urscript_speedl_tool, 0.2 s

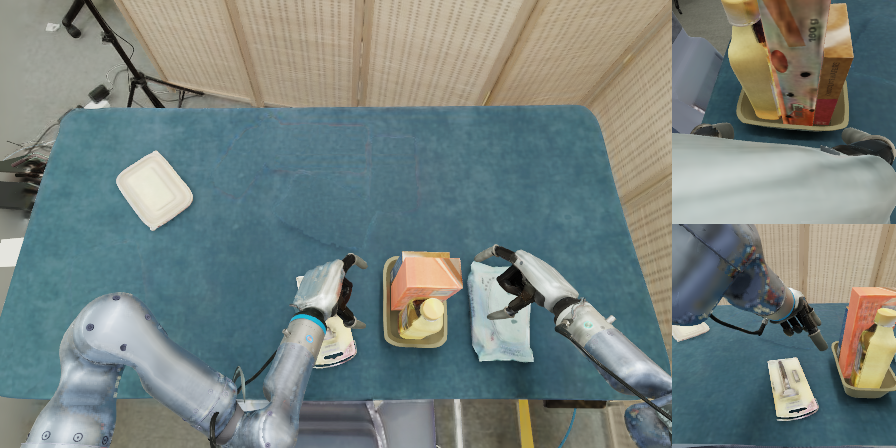R 263 700 154, -78 61 -11, -8 8 99, 95, tips -23 79 126, -40 164 128, -35 78 85, -49 75 73, -66 69 67. L 42 704 141, 70 71 -10, 10 5 99, 96, tips 1 77 129, 19 163 135, 23 79 99, 39 77 85, 54 69 73. Camera 849, -1 93 37, 100 1 0

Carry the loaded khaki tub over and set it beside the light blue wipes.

speedl(in_tool([0.001, -0.001, -0.008, -0.01, -0.01, -0.01]), a=5) # right
rq_move(11) # right
set_thumb([0.000, 0.000, 0.000]) # right
set_index([0.000, 0.000, 0.000]) # right
set_middle([0.000, 0.000, 0.000]) # right
set_ring([0.000, 0.000, 0.000]) # right
set_little([0.000, 0.000, 0.000]) # right
speedl(in_tool([-0.003, -0.001, -0.009, 0.00, 0.00, 0.00]), a=5) # left
rq_move(1) # left
set_thumb([0.000, 0.000, 0.000]) # left
set_index([0.000, 0.000, 0.000]) # left
set_middle([0.000, 0.000, 0.000]) # left
set_ring([0.000, 0.000, 0.000]) # left
set_little([0.000, 0.000, 0.000]) # left
